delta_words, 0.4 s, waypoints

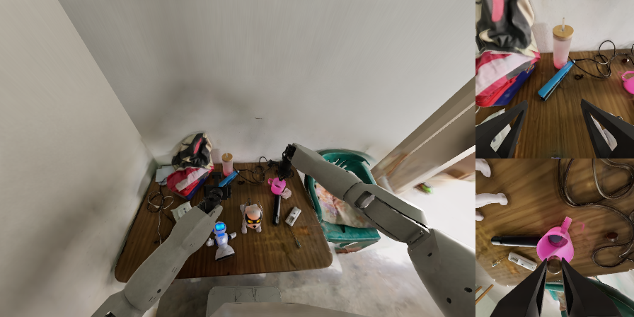R 276 724 522, -11 99 -11, 31 14 94, 24. L -95 658 411, 0 61 79, 100 1 -1, 88. Base. Camera 865, 1 73 69, 100 -1 0

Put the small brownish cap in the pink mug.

R right 17 down 28 near 2 tipright 1 close 11 L right 0 open 2 B500500500
